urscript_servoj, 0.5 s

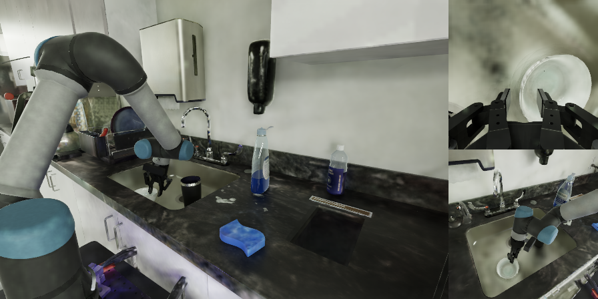R joints -162 -55 105 -137 -74 -192, 486 373 -84, -14 24 -96, -48 83 28, 36. Camera -52 -486 382, 75 60 -27, 62 -78 -2
servoj([-2.8196, -0.9632, 1.8375, -2.3838, -1.2971, -3.3518])
rq_move(147)

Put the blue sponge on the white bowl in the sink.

servoj([-2.9821, -1.3026, 2.0558, -2.2505, -1.3828, -2.9577])
rq_move(146)
